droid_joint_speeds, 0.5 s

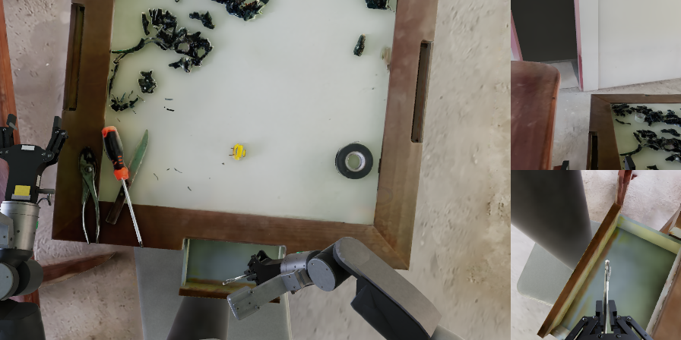R joints -18 63 -28 -122 -5 10 60, 135 -129 24, -21 53 -82, 95 30 -5, 6. L joints 21 9 0 -120 -7 23 -6, 472 216 188, 96 -14 -25, -14 -99 0, 70. Camera 379 -132 965, -3 -3 -100, -9 -100 3

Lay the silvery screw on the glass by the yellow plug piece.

[0.05, 0.03, -0.05, 0.00, 0.03, 0.01, -0.03, 1.00, 0.00, 0.00, 0.00, 0.00, 0.00, 0.00, 0.00, 0.00]
